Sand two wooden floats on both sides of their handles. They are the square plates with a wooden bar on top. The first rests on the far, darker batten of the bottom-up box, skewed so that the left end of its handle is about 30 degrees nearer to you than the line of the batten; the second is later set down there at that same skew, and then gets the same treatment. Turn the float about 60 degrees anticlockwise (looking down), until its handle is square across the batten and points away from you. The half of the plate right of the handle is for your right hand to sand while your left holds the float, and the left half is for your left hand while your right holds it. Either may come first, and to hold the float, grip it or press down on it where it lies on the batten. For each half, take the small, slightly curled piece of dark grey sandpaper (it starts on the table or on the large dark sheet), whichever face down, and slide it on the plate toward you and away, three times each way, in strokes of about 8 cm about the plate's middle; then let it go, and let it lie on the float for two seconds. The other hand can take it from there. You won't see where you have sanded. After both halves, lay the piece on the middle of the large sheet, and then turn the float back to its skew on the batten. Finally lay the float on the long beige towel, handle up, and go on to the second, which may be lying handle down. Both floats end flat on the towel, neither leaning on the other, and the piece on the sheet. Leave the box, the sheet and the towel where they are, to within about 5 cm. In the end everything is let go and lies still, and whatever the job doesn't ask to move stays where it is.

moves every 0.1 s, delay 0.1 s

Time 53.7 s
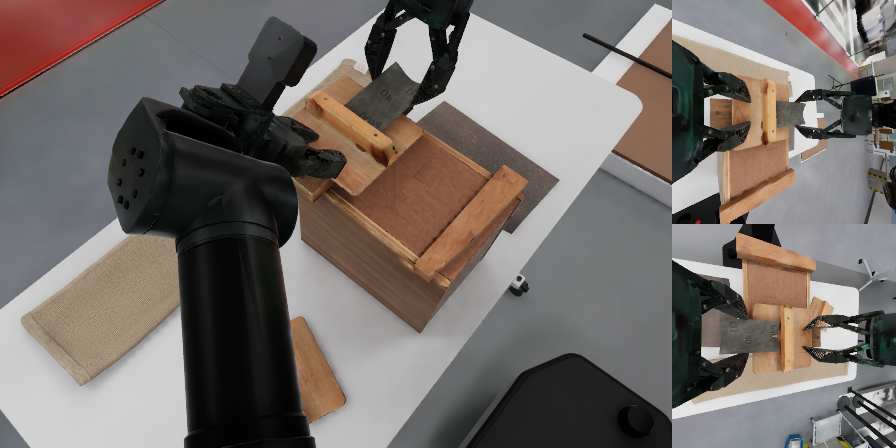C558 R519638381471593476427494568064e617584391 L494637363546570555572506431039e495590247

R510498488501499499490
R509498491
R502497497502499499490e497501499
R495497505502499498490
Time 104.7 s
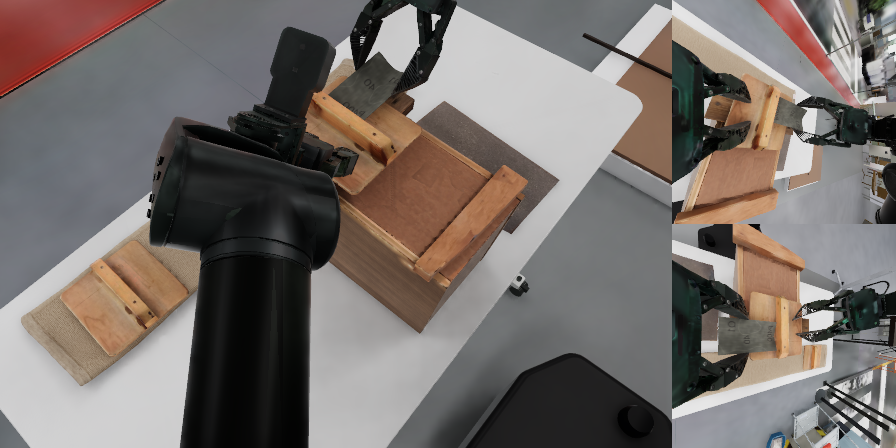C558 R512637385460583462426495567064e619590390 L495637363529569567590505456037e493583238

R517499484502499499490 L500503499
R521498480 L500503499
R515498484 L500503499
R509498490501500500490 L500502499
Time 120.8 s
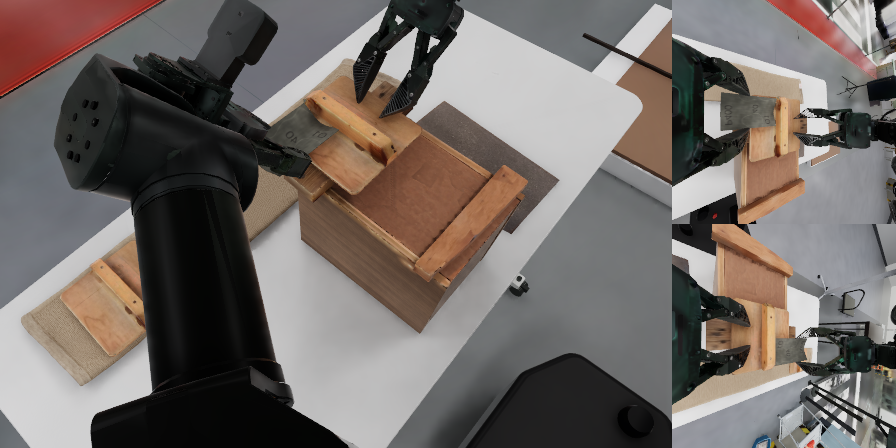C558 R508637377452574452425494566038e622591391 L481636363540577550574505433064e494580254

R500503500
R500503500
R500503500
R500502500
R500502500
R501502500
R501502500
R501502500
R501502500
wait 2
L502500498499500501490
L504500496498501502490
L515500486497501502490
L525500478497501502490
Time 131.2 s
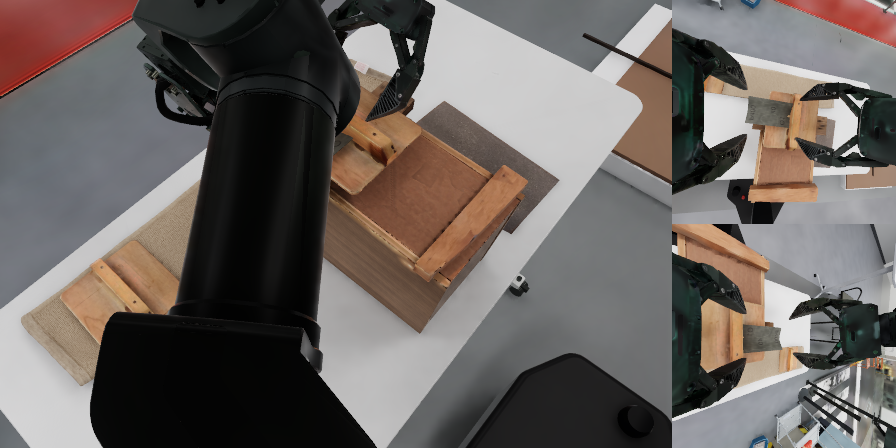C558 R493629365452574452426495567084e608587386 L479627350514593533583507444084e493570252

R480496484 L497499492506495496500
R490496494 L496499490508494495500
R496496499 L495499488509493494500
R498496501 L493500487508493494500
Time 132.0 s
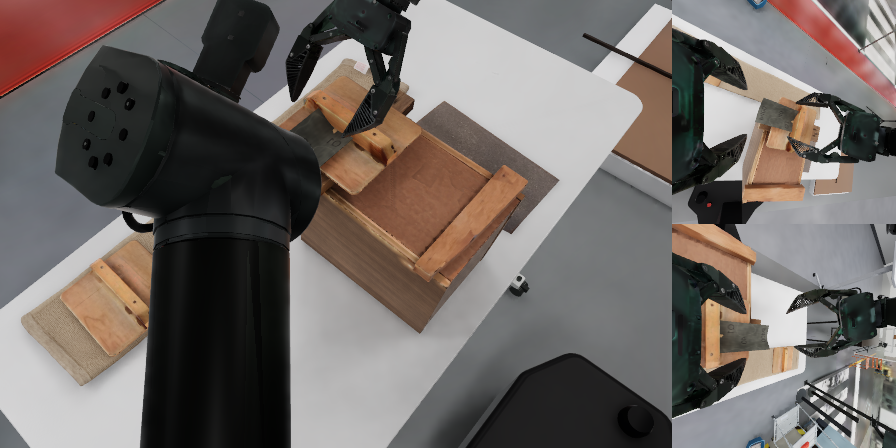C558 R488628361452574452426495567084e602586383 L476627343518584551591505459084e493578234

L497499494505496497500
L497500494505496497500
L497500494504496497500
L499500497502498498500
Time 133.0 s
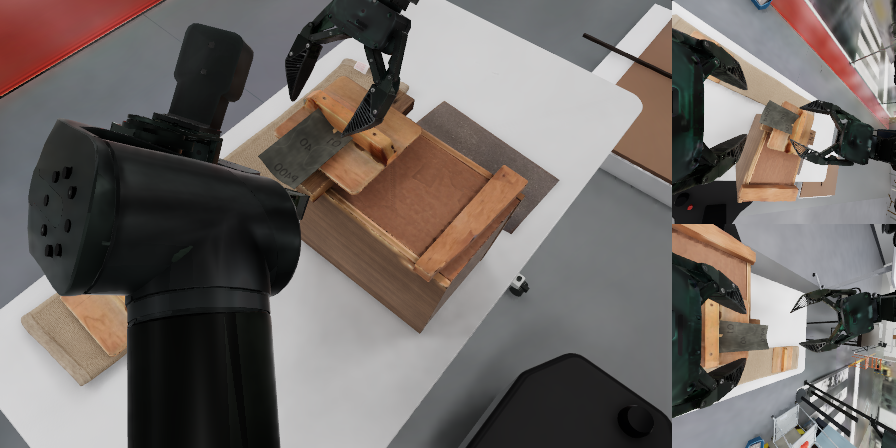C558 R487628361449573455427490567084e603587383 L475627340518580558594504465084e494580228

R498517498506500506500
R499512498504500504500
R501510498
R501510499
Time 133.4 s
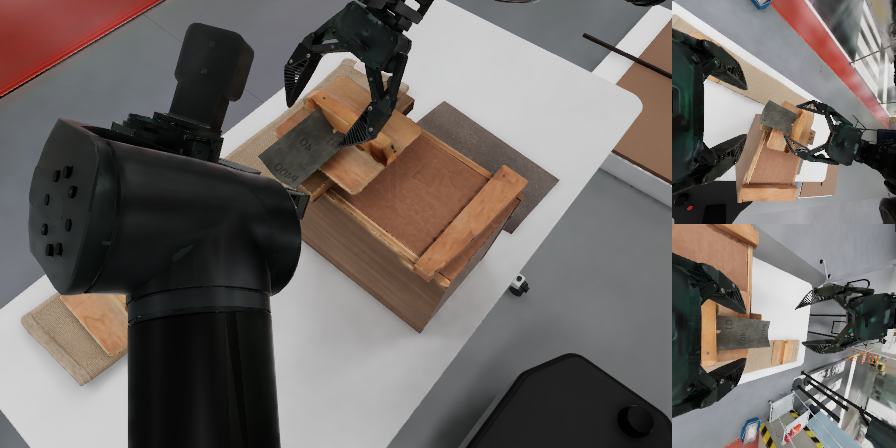C558 R486632361444572460428482567084e606591384 L475627340519580558594504465084e494580228

R501511500
R501511500
R501511501
R501510501
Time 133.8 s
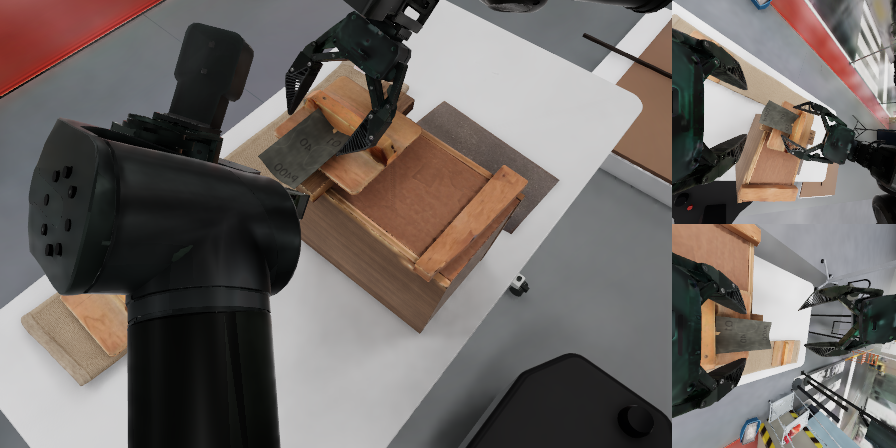C558 R486635360444572459428482567084e607593384 L475627340518579558594504465084e494580228

R501507501
R501504501
R500503501
R500503501
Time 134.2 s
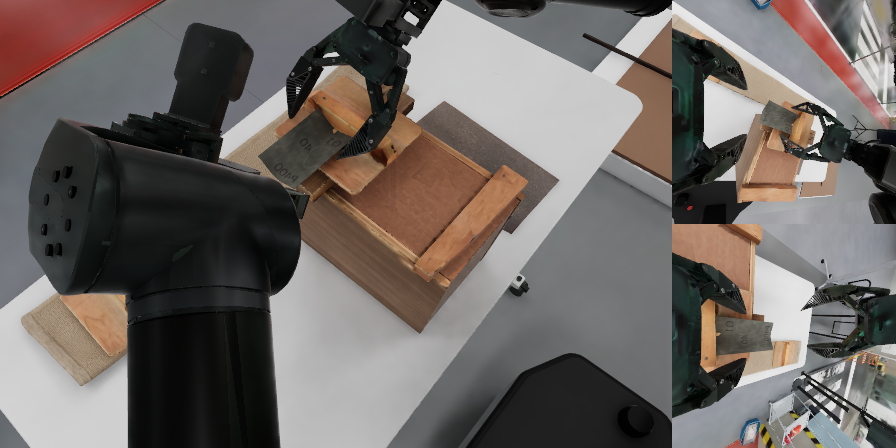C558 R486637361444572460428482567084e607593383 L475627340518579558594504465084e494580228

R501502500
hold
hold
hold
R500500500500500500470
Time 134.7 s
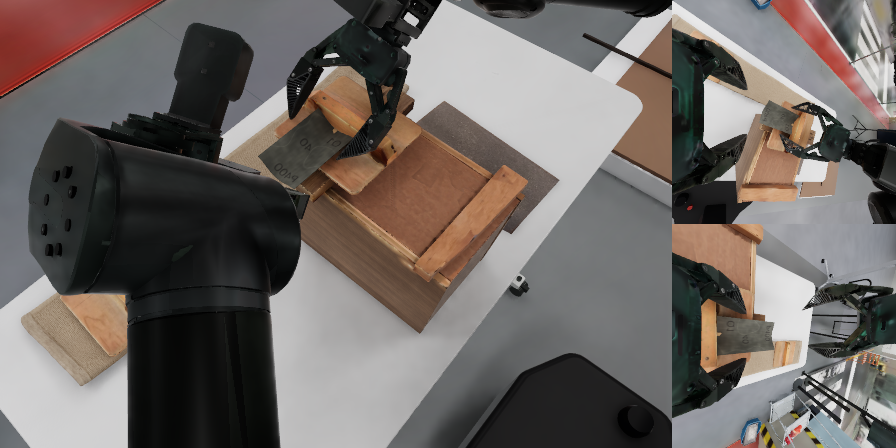C558 R486637361444573460428482567084e607593383 L475627340518579558594504465084e494580228

R500500500500500500470
R500500500500500500474
R500500500500500500487
R500500500500500500491
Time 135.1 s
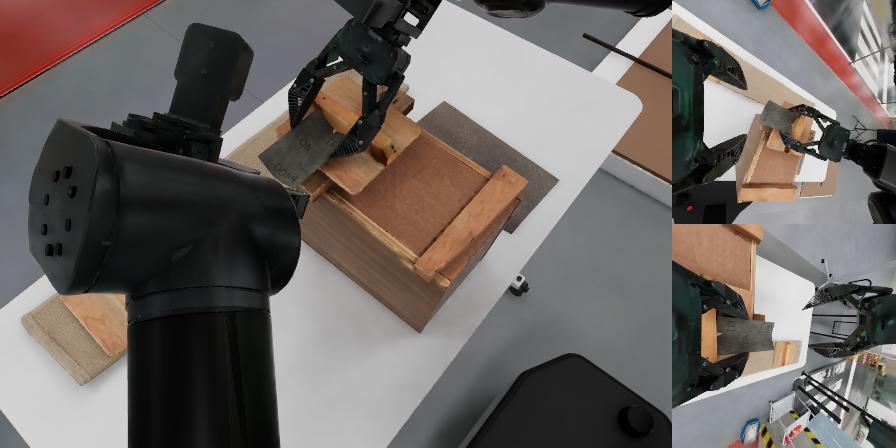C558 R486637361444572460428482567064e607593383 L475627340518579558594504465084e494580228

R500500500500500500491
R500500500500500500491
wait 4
R499485498 L500500500500500500464
R499471496 L500500500500500500464
R498470496 L500500499500500500469
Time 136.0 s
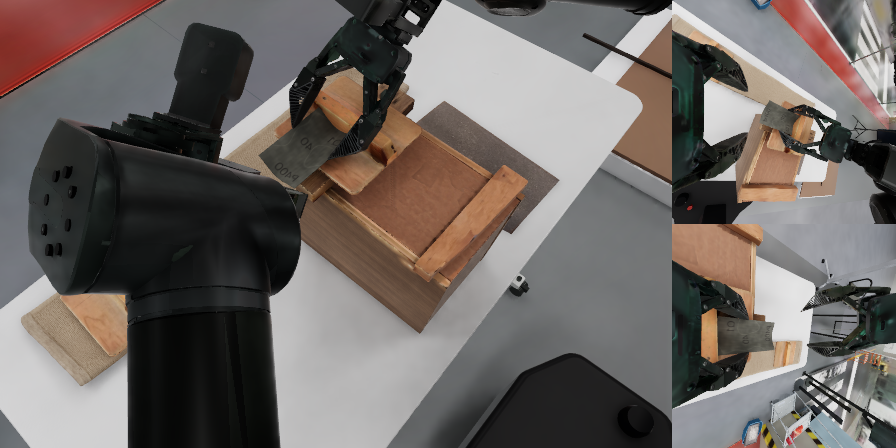C558 R487633360445573460428483567064e607592384 L475627340518579558594504465062e494580228

R508478507 L500500500500500500486
R521486517
R526486525
R517490515
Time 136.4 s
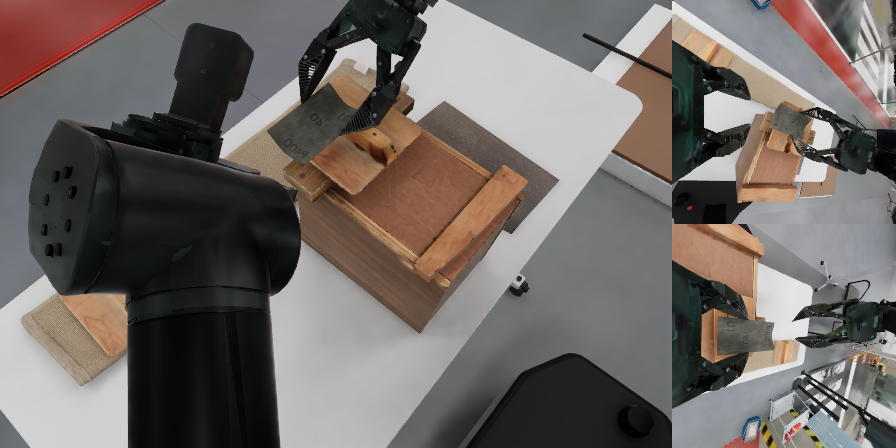C558 R493626366445573460428482567064e611589387 L475627340519579558594504465048e494580228

R518493514499501499490
R524495517497501498490
R528495525497503499490
R517497515
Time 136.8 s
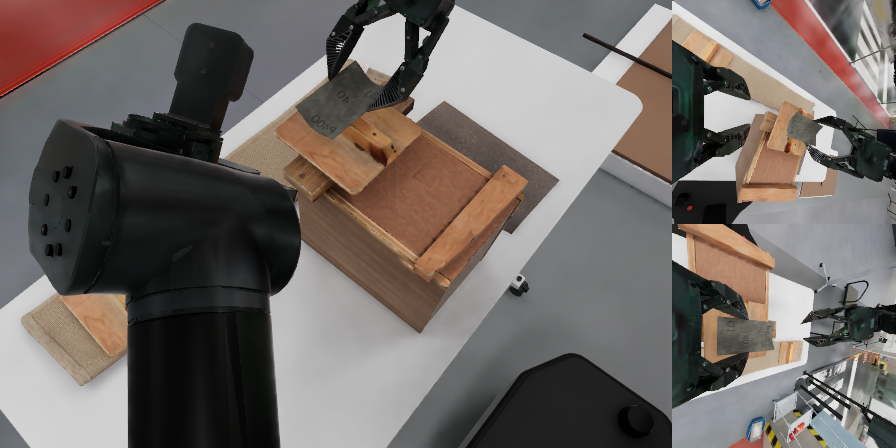C558 R502625373445573459429485569064e619588391 L475627340519579558594504465048e494580228

R518498512498501499490 L505499504501496500500
R524499515497502498490 L509499509502491500500
R529499524497504498490 L514499512503490500500
R519498515 L511499507502494500500
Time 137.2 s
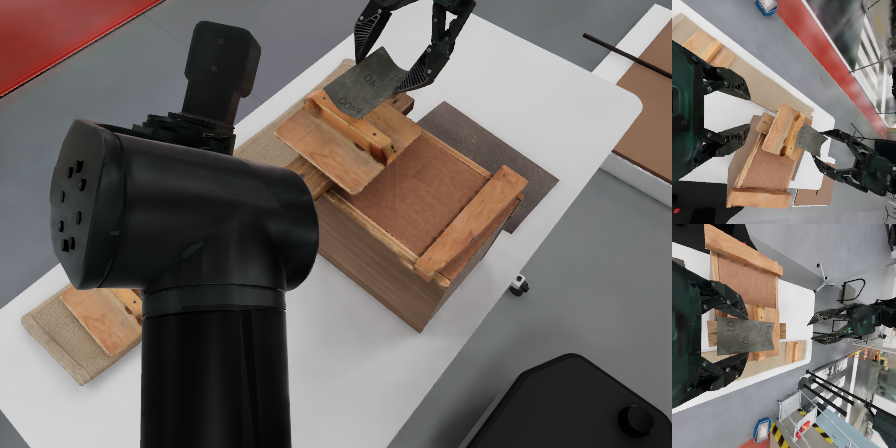C558 R511625380445573459431489572064e628588394 L477626343512578561597505476048e494582229

R518498514498502499490 L511499507502494499500
R524498516498502499490 L510498510502491499500
R529499524498503499490 L515498512502490499500
R519499515 L510498508502494500500
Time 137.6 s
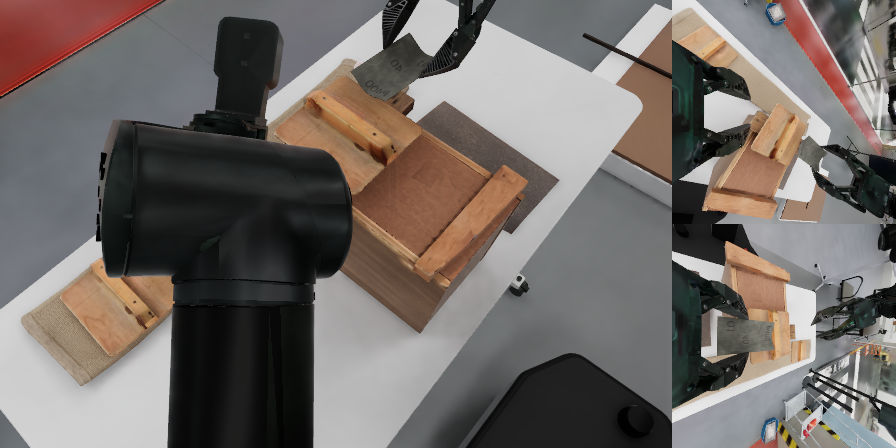C558 R520625387445573459433492574064e636587395 L480626346504577564599505488048e495587232

R518499514498502499490 L510498508502494500500
R524499516497502498490 L510499509502490500500
R529499524497503498490e522502500 L516498513503490499500e503513513
R518499515498502499490e514503499 L510498508503494499500e500499502
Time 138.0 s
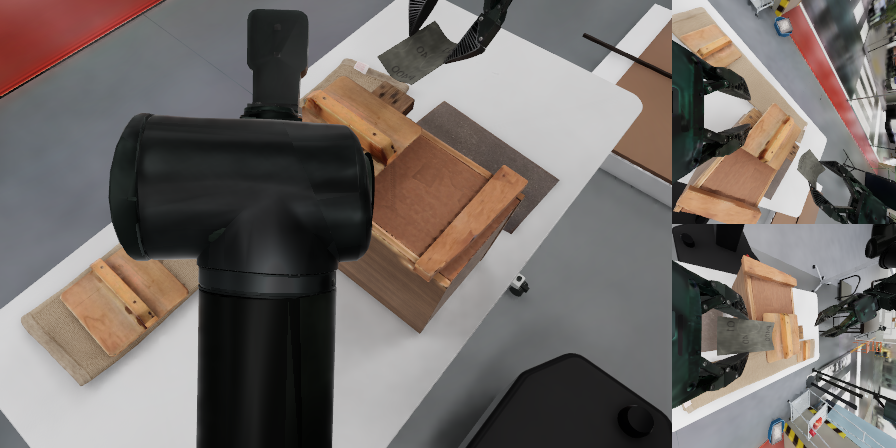C558 R529625394446573458435496576064e643587396 L485626350497575567600504500048e496593238

R518505513498503500490 L506500507502492500500
R524510514497503499490 L509500510502488500500
R525512517497503498490 L515500512502490498500e503508510
R519518510 L512500511502490498500e500499503
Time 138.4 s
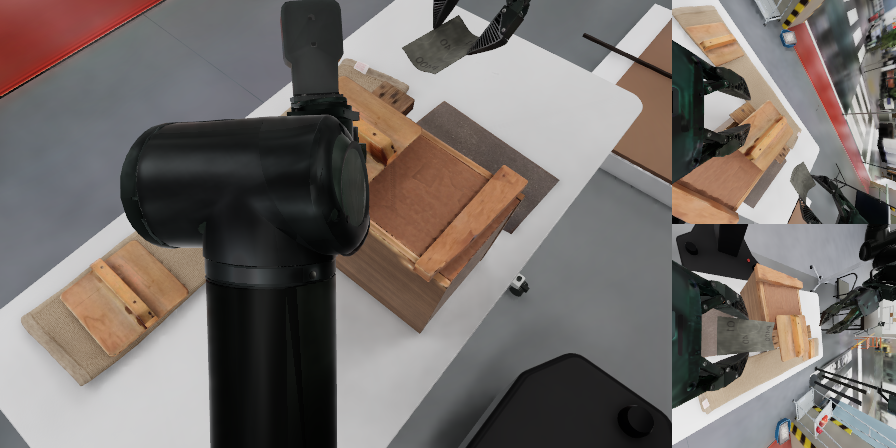C558 R538628400446573458438499579064e651588395 L489624355488572568599503514048e497597241

R518526505 L509502510501488500500
R518529504 L513503510501489500500
R515530501 L516503510502491499500
R513532499 L516503510502491499500
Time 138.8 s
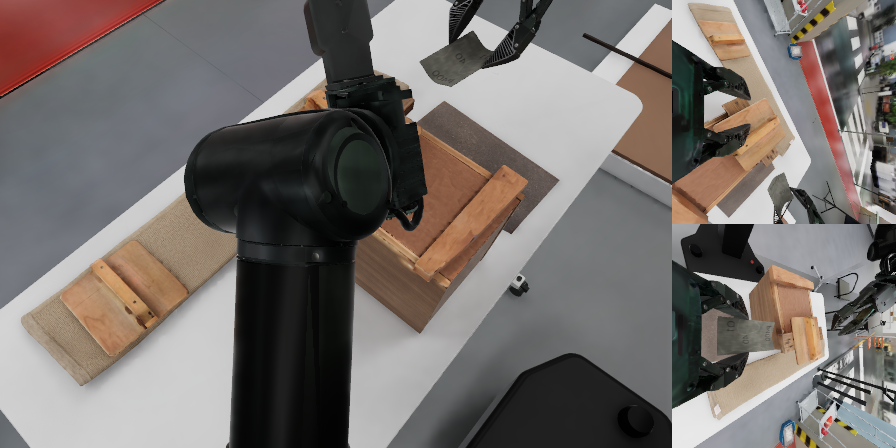C558 R544638401445572458438499579064e657590394 L492624358476570567595503531048e498599244

R514535498 L516502511502490499500
R510524499 L513502508501494499500
R510524499 L512502507501494500500
R511528500 L511501508502491500500
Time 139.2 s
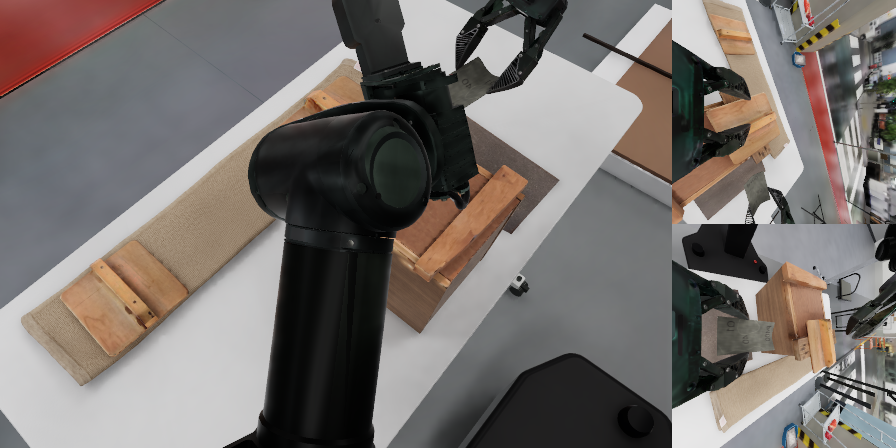C558 R548649401445572457438499578064e661593392 L494624362467568565590502544048e500602248

R515536500 L519502511502491499500e504505513
R510525500 L513503507501494499500e500497507
R510524500e505511494 L511503507501494500500
R511528500 L508502508501491500500
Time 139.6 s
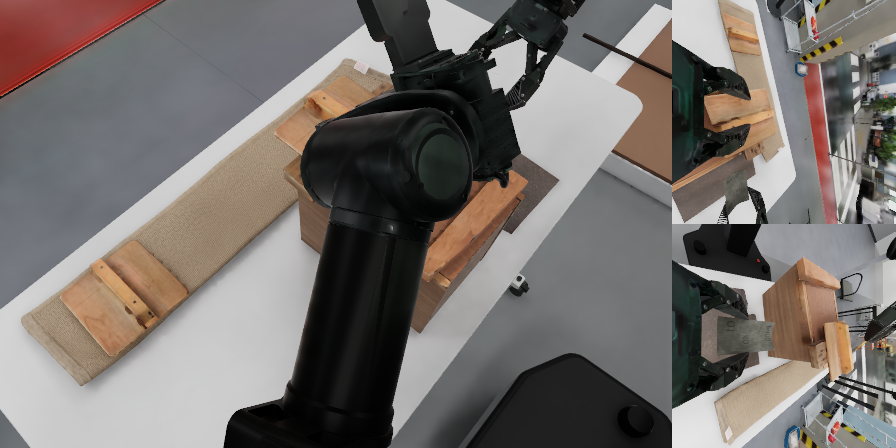C558 R552660401446573458438499578064e663596390 L498624365460567562584500555048e502604253

R514535498 L514504511502490500500
R509523499 L510504507501494500500e501497509
R507524499 L508510506500495499500e499495507
R506529500 L499512507500491500500
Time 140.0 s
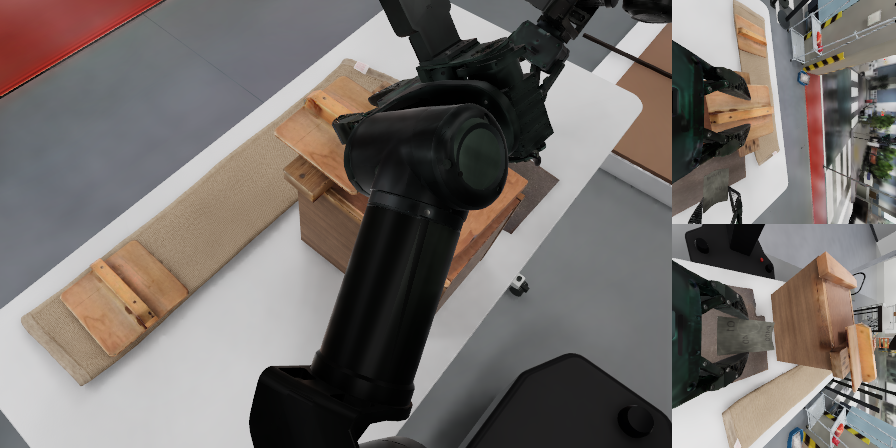C558 R556671401445572458438499578064e665600388 L501625368453566559577498564048e504606258

R509536499 L502516508499490499500
R507525499 L503513505499493499500
R503519500 L500510503499497501500
R500518501 L498510502
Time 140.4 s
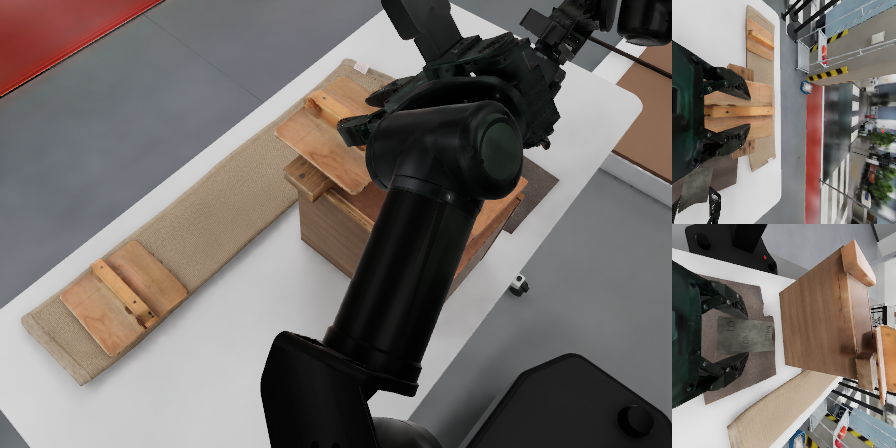C558 R559682400446572457438500579064e663604387 L501630371447566553569497572048e504605261

R500518500 L498510501500499500500
R500515500 L499509501
R500512500 L500508501500499500500e495491500
R500510500 L500506501e494488501
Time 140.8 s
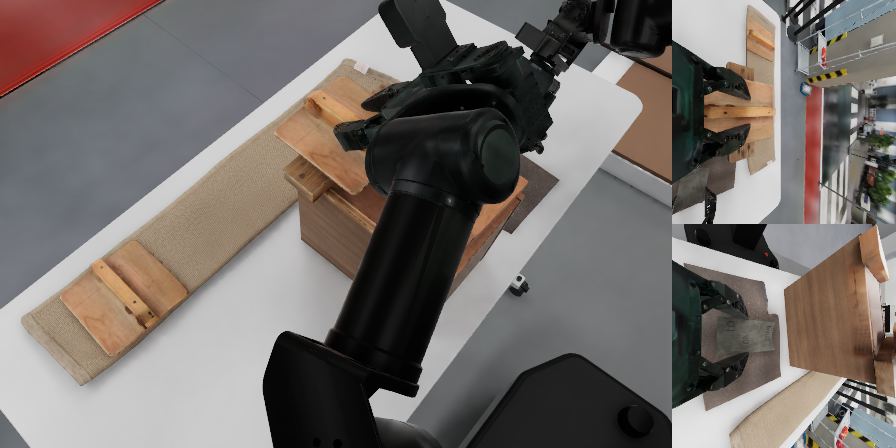C558 R559688400446572457438500579064e661606386 L501633372447566553568496573048e504604261

R500508500 L499504500
R499507500 L500504500499500500500
R499508500 L500505500
R500508500 L500505500500499500500
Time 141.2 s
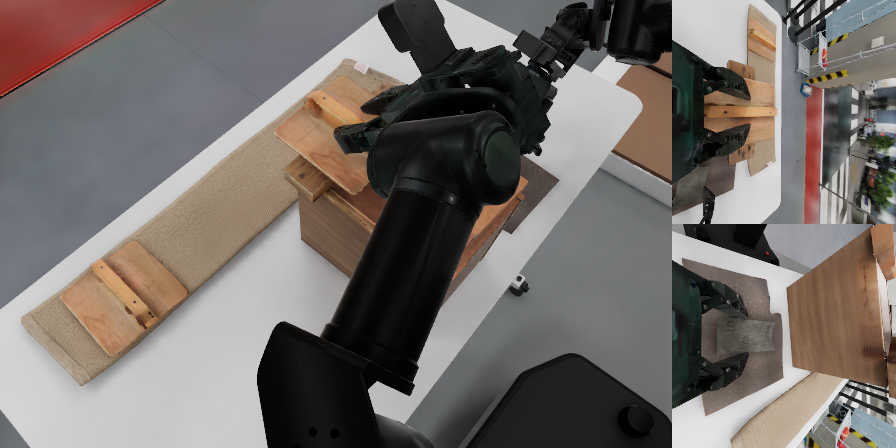C558 R559691400446572457438500579064e660608385 L500634372446566552568497573048e503602261

R500505500 L500504500e496491501
L501503500e495490501
hold
hold
